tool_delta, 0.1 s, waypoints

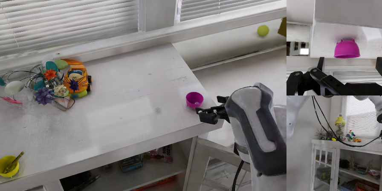R 205 701 635, -47 53 70, -83 -1 -55, 88. Camera 751, 0 72 69, 100 0 0

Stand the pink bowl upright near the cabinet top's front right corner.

R499503494498498498501
